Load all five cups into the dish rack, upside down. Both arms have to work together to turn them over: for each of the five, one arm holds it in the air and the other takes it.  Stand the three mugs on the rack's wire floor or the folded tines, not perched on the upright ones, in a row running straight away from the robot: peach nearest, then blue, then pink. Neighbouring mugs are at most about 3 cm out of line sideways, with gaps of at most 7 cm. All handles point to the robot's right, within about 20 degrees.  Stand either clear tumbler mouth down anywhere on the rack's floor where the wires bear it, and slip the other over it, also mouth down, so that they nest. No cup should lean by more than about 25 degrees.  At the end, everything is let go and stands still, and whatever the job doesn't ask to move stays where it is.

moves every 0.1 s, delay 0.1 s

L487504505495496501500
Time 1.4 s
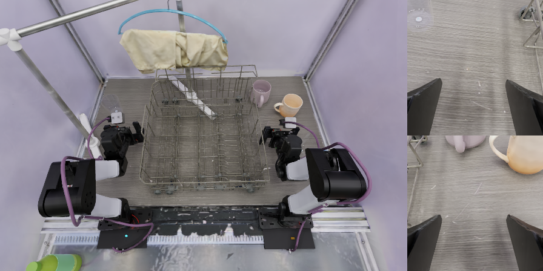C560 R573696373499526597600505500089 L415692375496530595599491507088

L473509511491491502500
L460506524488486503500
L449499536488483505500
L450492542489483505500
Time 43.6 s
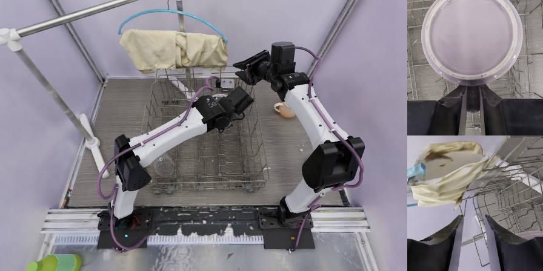C560 R527632404456541580534590473031 L511658366504569572600503492015

R500498500 L502503500
L501503500
L501503500
L502503500
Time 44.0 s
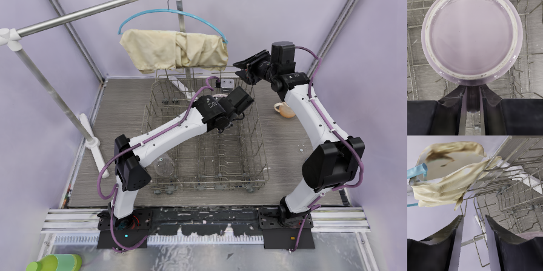C560 R527632404456540580534590473031 L511658366504569572600503492015

L502503500
L501503500
L501502500
L504501503502500501490
L506499506506501503490
L508499508507501503490
L509501509508501504490
L510502509508501504490
L509504510507500504490
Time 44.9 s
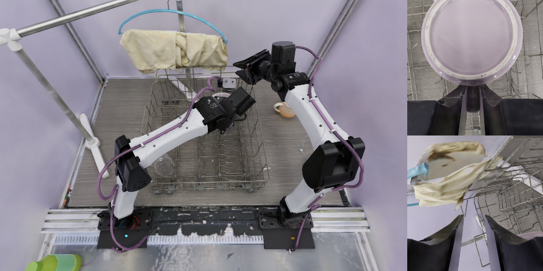C560 R527631404456540580534590474031 L513656366505566575599504490015

L509510510506500502490
L508516510505499501490
L507525509504499500490
L504537507503499501490
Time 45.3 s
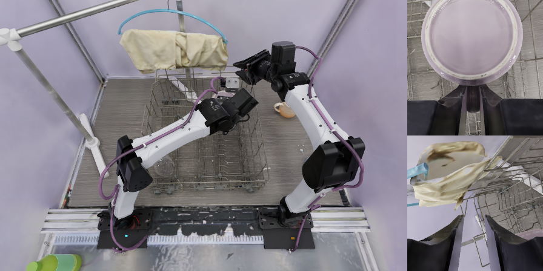C560 R527631404456540580534590473031 L515656367506563578599503490015

L502545505
L501545504
L501538504503500500490
L502533504504500499490
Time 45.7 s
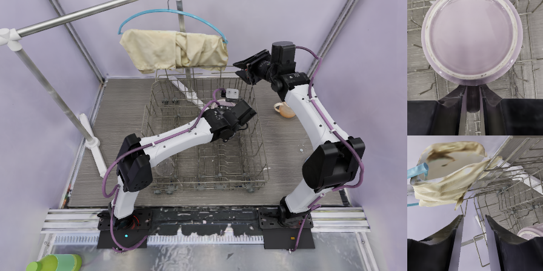C560 R527631404456540580534590473031 L515673368503564577599507490015

L501528504504500499490
L501526503503500499490
L499524503
L499523502
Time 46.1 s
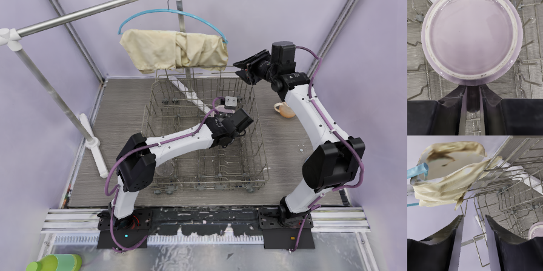C560 R527631404456540580534590473031 L515680368504564577599505490015

L497523501502500502490
L495522500501500503490
L495518500501500503490
L496515500501500503490
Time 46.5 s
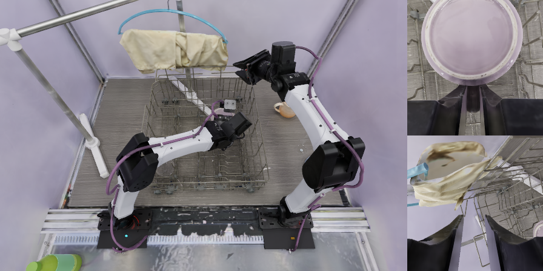C560 R527631404456540580534590473031 L515684368505563577599505490015

L496513500501500503490
L496512500501500503490
L495512500501500504523
L495512499500500504523
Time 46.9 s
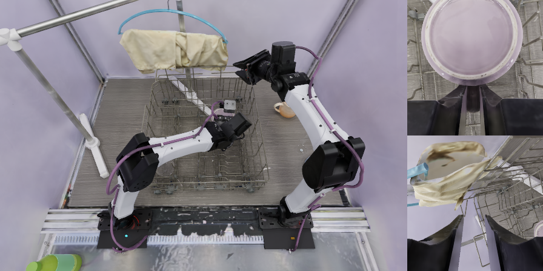C560 R527631404456540580534590473031 L515684368505562578599504490015

L493512498500499504521
L491515495497500505500
L489510484495500506500
L488502474494500506500
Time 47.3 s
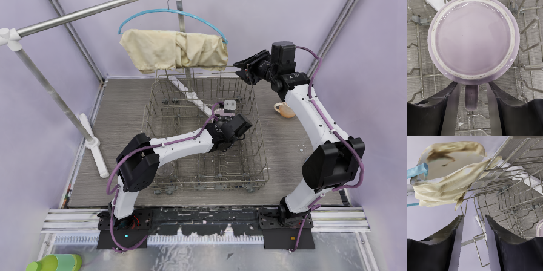C560 R527631404456540580534590473031 L515684369504559581600504492037

R501503500 L488492459492501505500
R502504499499501499500 L489482447490502502500
R498513490496500492500 L485468442484503493500
R494519481495499485500 L480461441479504487500
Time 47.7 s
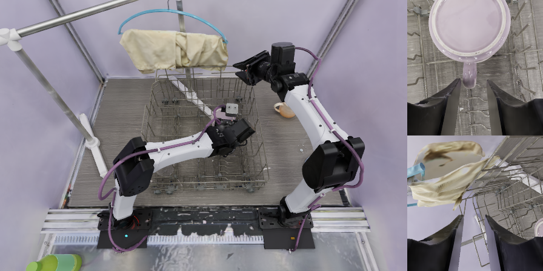C560 R527633404456541580535590473031 L517676358507560580599503489037

R488528466492496478508 L474458443476505483500
R482533455490494473508 L470458444475506482500
R482537446489492469510 L469464445475507483500
R486541443488492467505 L469470447475507485500
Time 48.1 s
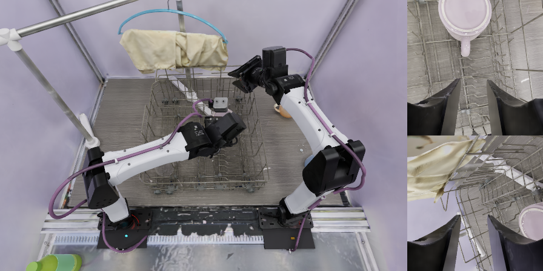C560 R520639393460554574554579471039 L511654346526564572596477485037

R492544442488492465507 L471477450476507487500
R496544443488492464505 L473481452477507488500
R500543444489491464507 L476485454479507490500
R502541445489491464505 L477486456480507490500
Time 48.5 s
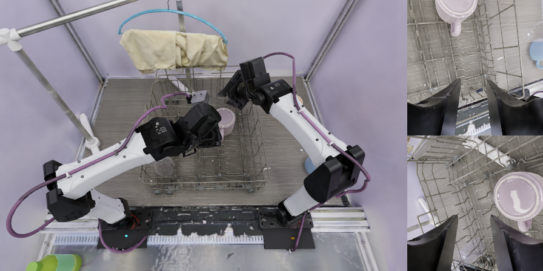C560 R513649377470570565578557474047 L503639335542565564589458485037

R505538449490491466500 L479488460482506491500
R507534452492491467500 L481490463483506492500
R509532460493492468500 L484493469485506494500
R511532466494492469500 L486495473486505495500
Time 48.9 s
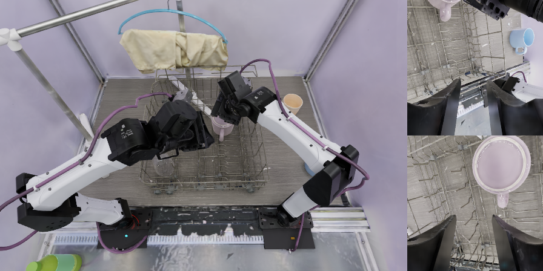C560 R510656362482580557593533483050 L497630327552562558582445485037

R511533475494493471500 L491502479488505498500
R511533482494494472500 L495506483489504500500
R509533490495496476500 L498510486490504502500
R507529495497496479500 L500512488490504503500
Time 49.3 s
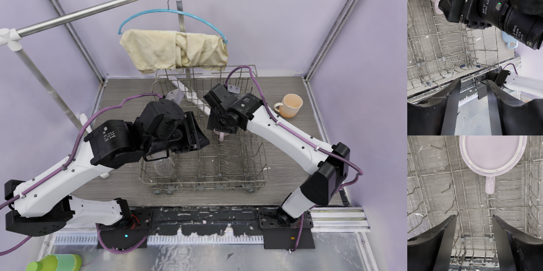C560 R510664355494585553599513491050 L495628325555562556580442486037

R508526502498498485500 L500511489491504503500
R509528506498500489500 L500511490491504503500
R510524506498501491500 L501509491492503502500
R507520505499502492500 L502507493494503502500
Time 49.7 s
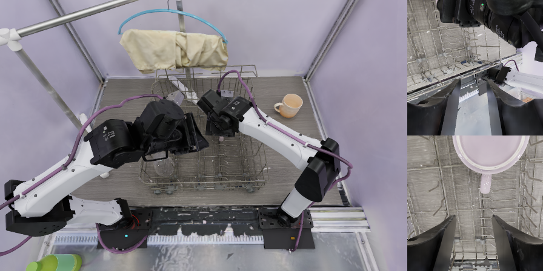C560 R510669355498586551600505495050 L495629323555565552581442487037

R506513505499502494500 L502504495497502501500
R507510505500503494500 L501501498
R507510504499503494500
R507510504499503494500
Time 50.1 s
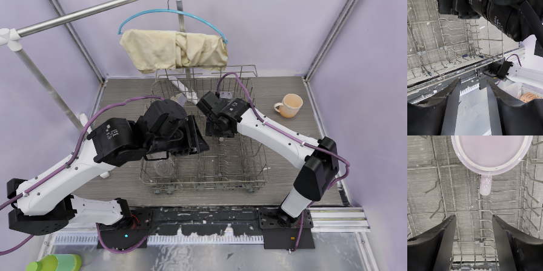C560 R510670355499586552600504495050 L495631322555568549581443488037

R507509503499502495500
R506505501499502496500
R505500500
R504499499
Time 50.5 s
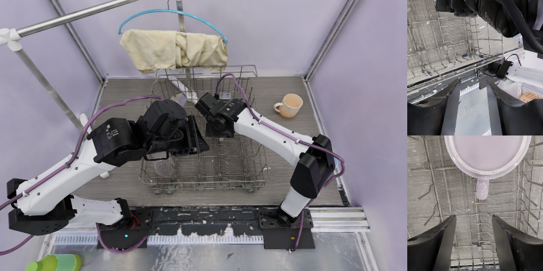C560 R511672356503586551600500493050 L495631322555568549581443488037

R502499499 L500498501
hold
R499498500
R498498501
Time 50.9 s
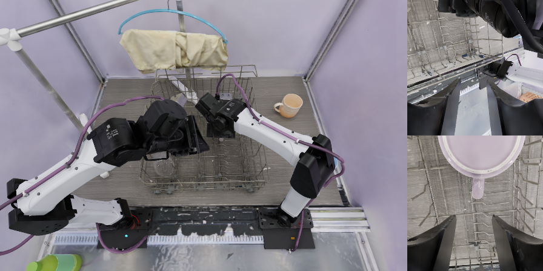C560 R512673356505586550600498493050 L495631322555568549581443488037

R498498501
R497497501
R497498501
R498498501
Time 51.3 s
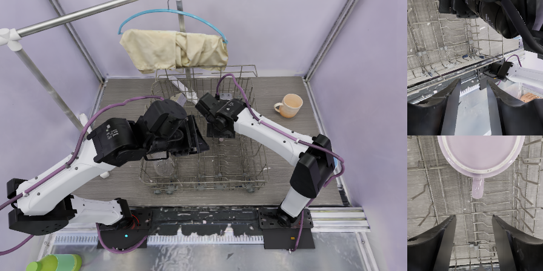C560 R512672356505586551600499493050 L495631322555568549581443488037

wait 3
R501506510503502500500
R503511520506505500500
R504519525506505500500
R506526524505504499500
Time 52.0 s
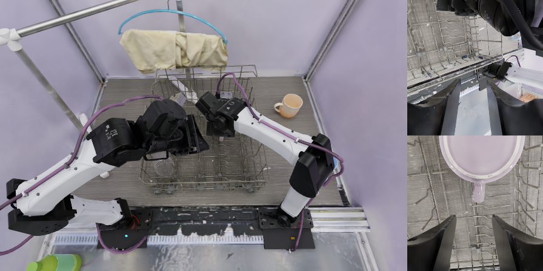C560 R512673360505584553599500490050 L495630322555567550581443488037

R506530519502502499500
R504528515
R503524511500499498500
R504521508500498498500
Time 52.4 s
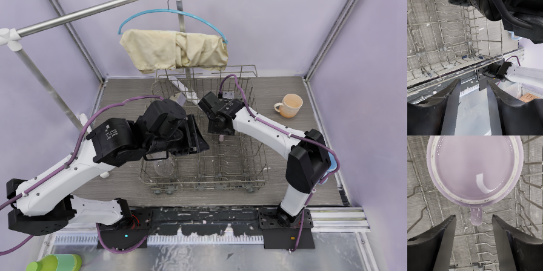C560 R514680365508584554599500485050 L495630322555567550581443488037

R503516504499498498500
R503513501499497498500
R502509499499497498500
R501508498499497498500
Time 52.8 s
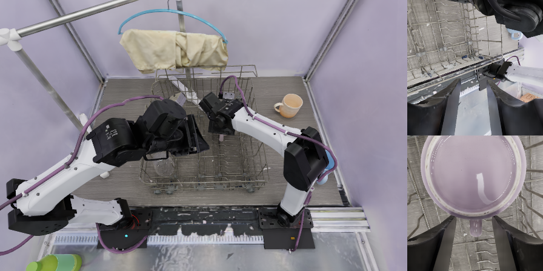C560 R514682366508584554599500485050 L495630322555567550581443488037

R501508497499497498460
R502508497499498498460
R502508497499498498460
R501506498499498499485
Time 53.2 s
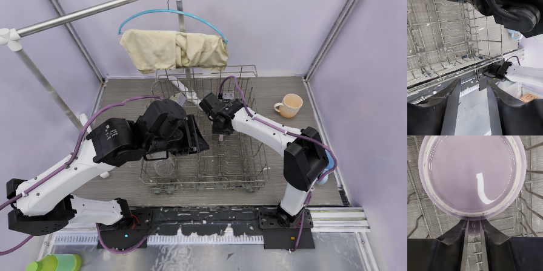C560 R515683366508584554599499486016 L495630322555567550581443488037

R500506498499498499485
R500506498499497499485
R500502497498491499490
R501498496498485499490
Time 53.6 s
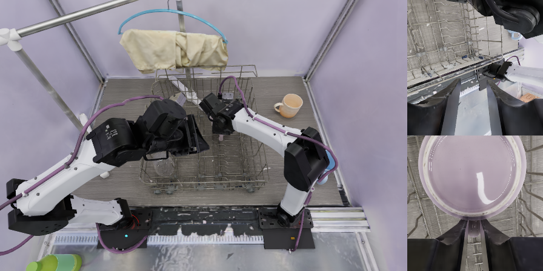C560 R514683366507583555599499489016 L495630322555567550581443488037

R503493495497478499490
R504487494497472500490
R507485494497467500490
R508483494498464501490
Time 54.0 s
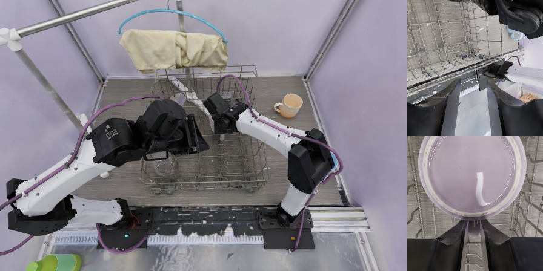C560 R516683367496584554599498510016 L495630322555567550581443488037

R509484495499462501490
R508484497500461502490
R505485498500461503490
R502485498500460503490
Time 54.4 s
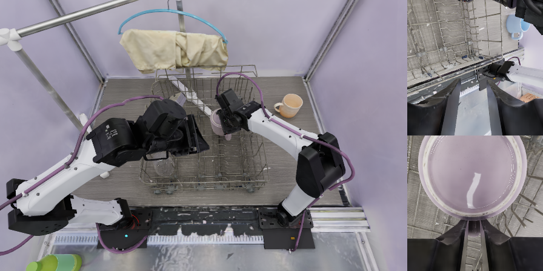C560 R521682367482586547592497540016 L495630322555567550581443488037

R501485498500460504490
R500485498500459504490
R501485499499460504490
R501485501499460503490
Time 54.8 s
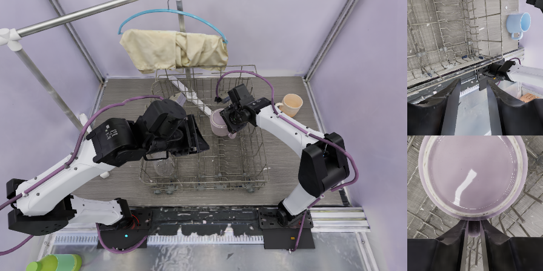C560 R525682368467587537574499568016 L495630322555567550581443488037

R500485504499461503490
R498486503498461504490
R497486503498462504490
R497486503498463504490
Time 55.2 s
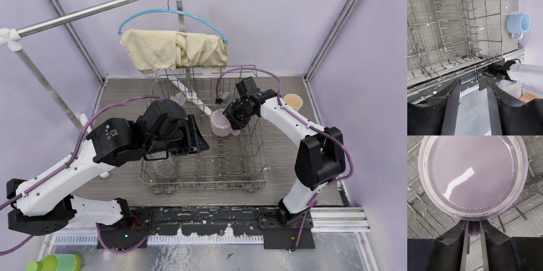C560 R527682372457588523548501588016 L495630322555567550581443488037

R497485504499465504490
R500485506500469504490
R501485506500472504490
R500485505500475504490
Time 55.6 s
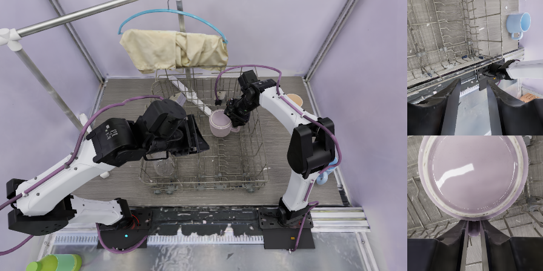C560 R528682375453588508521502598016 L495630322555567550581443488037

R498486505500477505490
R497488508502480505490
R498492512503485505490
R499496515505489504490
